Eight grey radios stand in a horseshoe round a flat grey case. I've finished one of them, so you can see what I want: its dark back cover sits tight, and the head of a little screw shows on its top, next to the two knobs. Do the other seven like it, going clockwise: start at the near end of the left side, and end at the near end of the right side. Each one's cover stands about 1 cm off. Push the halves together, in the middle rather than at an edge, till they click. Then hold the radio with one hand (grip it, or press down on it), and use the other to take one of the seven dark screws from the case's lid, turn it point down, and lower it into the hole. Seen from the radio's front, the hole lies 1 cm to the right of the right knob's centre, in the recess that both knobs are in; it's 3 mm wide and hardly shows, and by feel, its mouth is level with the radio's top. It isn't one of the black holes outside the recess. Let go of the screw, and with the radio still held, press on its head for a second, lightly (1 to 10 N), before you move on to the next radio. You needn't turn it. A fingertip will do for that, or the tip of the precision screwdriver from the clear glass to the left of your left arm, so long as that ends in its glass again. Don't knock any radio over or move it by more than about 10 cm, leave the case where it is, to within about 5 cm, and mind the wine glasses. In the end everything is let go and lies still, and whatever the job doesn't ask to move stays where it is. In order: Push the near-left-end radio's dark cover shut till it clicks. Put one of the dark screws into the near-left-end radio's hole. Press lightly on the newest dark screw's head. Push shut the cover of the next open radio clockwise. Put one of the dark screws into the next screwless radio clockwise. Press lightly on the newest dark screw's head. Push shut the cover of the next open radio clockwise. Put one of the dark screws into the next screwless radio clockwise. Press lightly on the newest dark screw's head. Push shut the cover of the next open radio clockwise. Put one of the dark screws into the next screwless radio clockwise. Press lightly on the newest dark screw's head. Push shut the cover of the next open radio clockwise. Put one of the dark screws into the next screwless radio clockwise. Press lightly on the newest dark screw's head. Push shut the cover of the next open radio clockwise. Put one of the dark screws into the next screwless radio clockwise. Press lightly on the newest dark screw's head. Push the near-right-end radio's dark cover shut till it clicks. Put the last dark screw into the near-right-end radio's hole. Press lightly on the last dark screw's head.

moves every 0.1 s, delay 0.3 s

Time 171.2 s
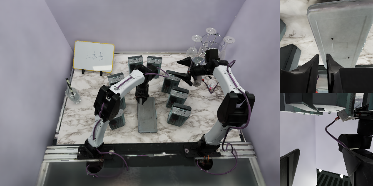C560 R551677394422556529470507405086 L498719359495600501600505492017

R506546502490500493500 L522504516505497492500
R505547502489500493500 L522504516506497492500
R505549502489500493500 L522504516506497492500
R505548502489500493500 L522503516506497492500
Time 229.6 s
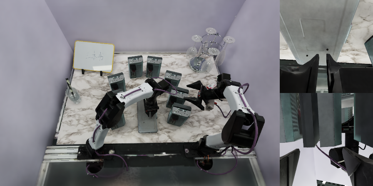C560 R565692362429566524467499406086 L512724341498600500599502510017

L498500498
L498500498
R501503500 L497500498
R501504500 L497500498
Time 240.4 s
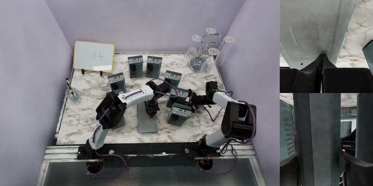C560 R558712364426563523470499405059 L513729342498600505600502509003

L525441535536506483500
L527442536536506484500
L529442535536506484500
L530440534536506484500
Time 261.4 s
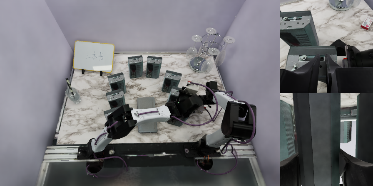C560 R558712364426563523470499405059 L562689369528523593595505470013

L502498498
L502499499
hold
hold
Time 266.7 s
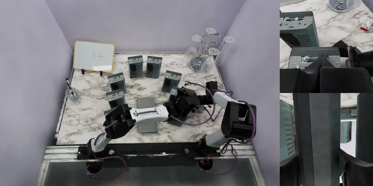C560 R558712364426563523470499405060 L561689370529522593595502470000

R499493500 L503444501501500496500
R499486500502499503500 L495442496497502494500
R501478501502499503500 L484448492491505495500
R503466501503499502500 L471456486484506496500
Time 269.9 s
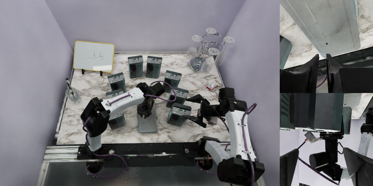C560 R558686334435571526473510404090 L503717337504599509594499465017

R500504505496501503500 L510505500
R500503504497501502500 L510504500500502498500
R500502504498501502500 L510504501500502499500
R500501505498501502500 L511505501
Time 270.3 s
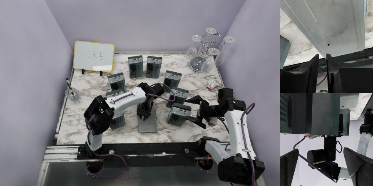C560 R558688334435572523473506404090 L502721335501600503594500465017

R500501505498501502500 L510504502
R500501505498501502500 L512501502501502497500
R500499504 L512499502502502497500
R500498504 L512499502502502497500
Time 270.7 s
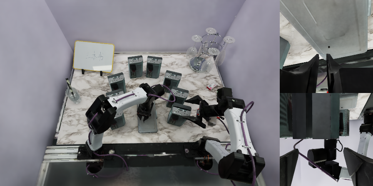C560 R558689335435573520473502404090 L502724334498600501594502465017

R500498503 L512499503502502497500
R500497503 L512498503502501496500
R500497503 L513497503503501496500
R500497503 L513497503503502496500
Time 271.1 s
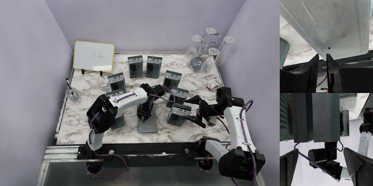C560 R558690335434573518473500404090 L502724334498600500594502465017

R500497503 L512497503502501496500
R499497503 L511497503502501497500
R499497503 L509497504502501497500
R499497502 L507498504502500497500
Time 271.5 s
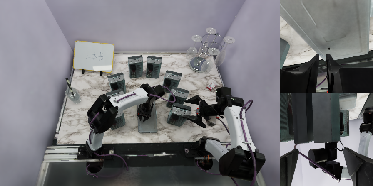C560 R558690335434573518473499404090 L502725334497600500593502465017

R499497501 L504499502
R499498501 L502499501
R499498500
hold
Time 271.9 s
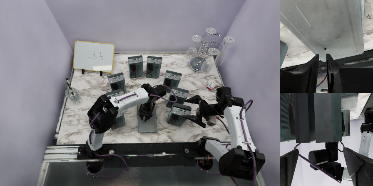C560 R558690336434573519472500404090 L504724335500600502593501464017

hold
hold
hold
R500504501
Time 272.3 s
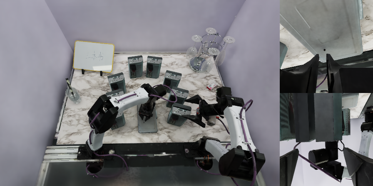C560 R558690336433572519472500404090 L505724335500600502593500464017

R501508502501500500500
R501511502
R500514501
R500513501
R500512500
R500512500
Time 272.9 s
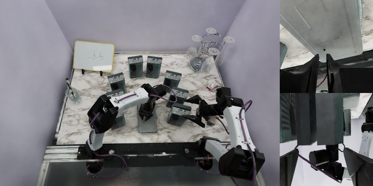C560 R558691336433572520472500404090 L505724335500600502593500464017

R500512501
R500517501
R500521501
R500526501501500500500 L500502499
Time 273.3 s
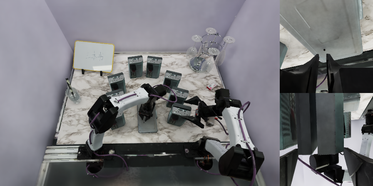C560 R558694336433572520471500404090 L505724335500600502593500464017

R500528502 L500505498
R500521503 L500505498
R501518503 L500506498
R501516503 L501505499
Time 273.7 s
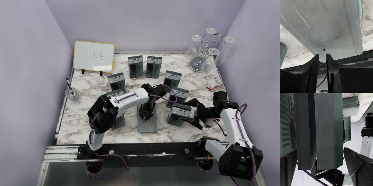C560 R558700336433572520471500404090 L505724335500600502593500464017

R500518501 L501505499
R500517501 L501505499
R500514501 L501505499
R500513501 L500505499
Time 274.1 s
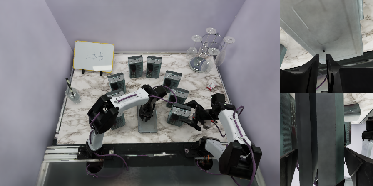C560 R558706336433572521471501404090 L505725334501600502593500463017

R500511500 L500505500
R499511498499499500500 L499505499
R499511497 L500504500
R499509497 L499503499
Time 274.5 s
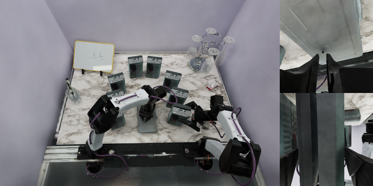C560 R558710337433571521471501404090 L505726334501600502593500463017

R499507497 L499503499
R499504498 L499503499
R499504498 L499503499
R499503498 L500502500
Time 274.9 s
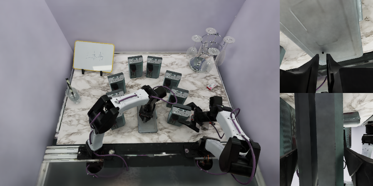C560 R558712336433572521471501404090 L505726334501600502593500463017

R499502498
hold
hold
hold
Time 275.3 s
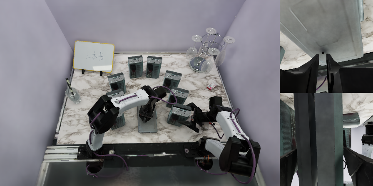C560 R558712336433572520471500404090 L505726334501600502593500464017

R500500499499499500460 L500502500500500501494
R500500500499500500460 L500503500500500501495
R500500499499500500469 L500504500
R501500501500500499490 L500506501
R501500501500500499490 L499507501
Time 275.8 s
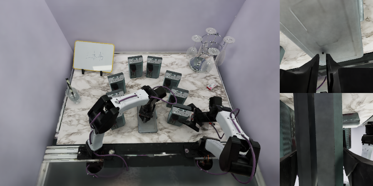C560 R558713336433571520471500404069 L505726334501600502593500464014

R501500501500500499490 L499508501
L498510500
L498511500
L498511500
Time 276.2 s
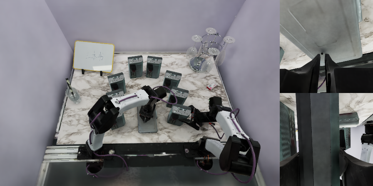C560 R558713336432571519472499404059 L506727334501600503593500464012

L498509500
L498508500
L497507500
L497507500
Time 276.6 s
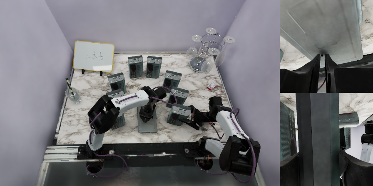C560 R558713336432571519472499404059 L506728334502600503593499464012

L497506499
L497506500
L498504500
L499502500
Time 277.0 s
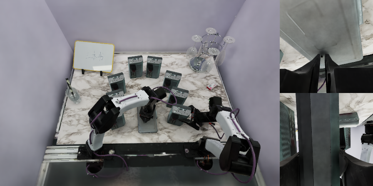C560 R558713336432571519472499404059 L506728334502600503593500464012

L499502500
L499502500
L499502500
L499502500
hold
L499502500
hold
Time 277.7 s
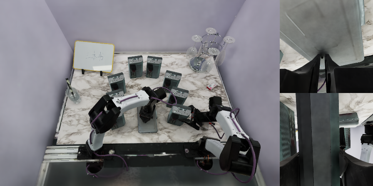C560 R558713336433572519472499404059 L506729334501600502593500464012

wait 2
L499501500499500500495
L499501500499500500495
L499501500500500500495
L497501500500501501495
L497501500
L496501501
L497501500
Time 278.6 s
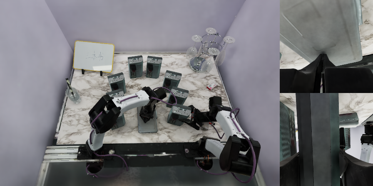C560 R558713336433572519472499404059 L506729334502600501593498464003

L497501500
L497501500500500502507
L497501500
L497501500
L497501500
L497501500
L497501500
L497501500
L497495500
L497489500
L501481505508501498500
L505472510516501494500
L509464516524500491500
L514455521529500487500
L524447526532500482500
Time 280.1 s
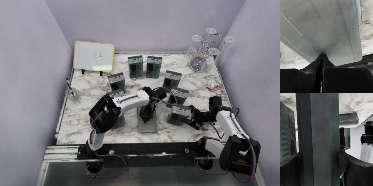C560 R558713336433572519472499404059 L506729334502600502593499464003

L531443530533500478500
L532443530532499478500
L533442529532499478500
L534440528532499477500
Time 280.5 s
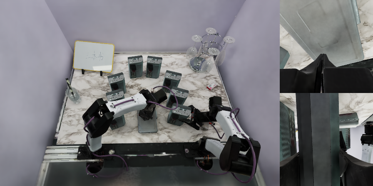C560 R558713336433572519472499404059 L506723338505597522592504461003

L535437527533500477500
L536430526533500476500
L538425526534500476500
L531434521526500479500
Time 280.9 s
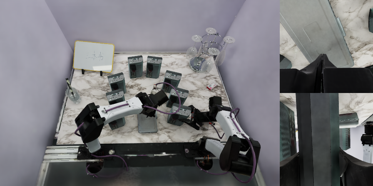C560 R558713336433572519472499404059 L512714344516588546592504460003

L522446515519500483500
L521443512519500483500
L525434511522500481500
L525433508522501481500
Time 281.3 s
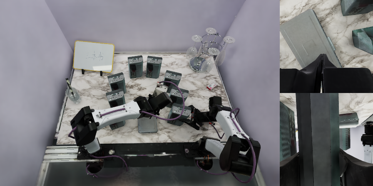C560 R558713336433572519472499404059 L520704350526572564591503459003

L529425507523501478500
L529420506524500478500
L523429505520499480500
L522432504518499481500
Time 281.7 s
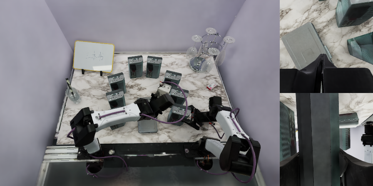C560 R558713336433572519472499404059 L525697352530562572591504458003

L525428502518499480500
L531422499519499479500
L529427497516500480500
L528430498514500481500
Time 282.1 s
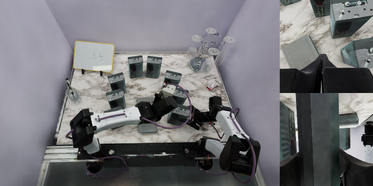C560 R558713336433572519472499404059 L530690352534550580591505458003

L532443496513498483500
L540452491514497484500
L540456488513498485500
L540464484511498485500
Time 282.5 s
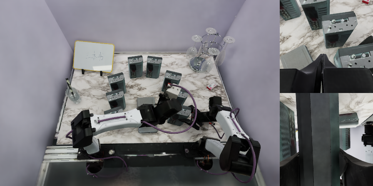C560 R558713336433572519472499404059 L537679351538537584591503458003

L536467486510497485500
L537468486509496484500
L535475485506497485500
L531479486504498487500
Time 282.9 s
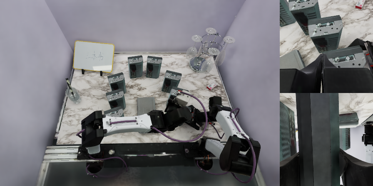C560 R558713336433572519472499404059 L547680346538530587590507458003

L525478489503498487500
L522475491502497486500
L518469493501498485500
L515467497501498485500
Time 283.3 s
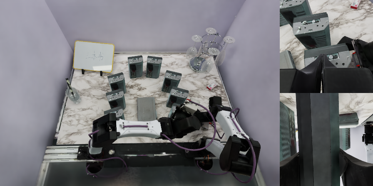C560 R558713336433572519472499404059 L556686342537526589591511459003

L511469499500499486500
L510472501500498488500
L510475501500499488500
L510477502500499489500
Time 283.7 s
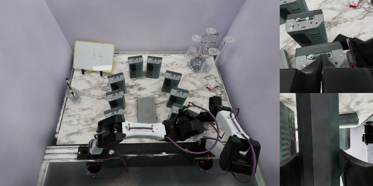C560 R558713336433572519472499404059 L558688341536525590591511460003

L509479502500499490500
L509481502500499491500
L509482501500500491500
L509484501499500492500
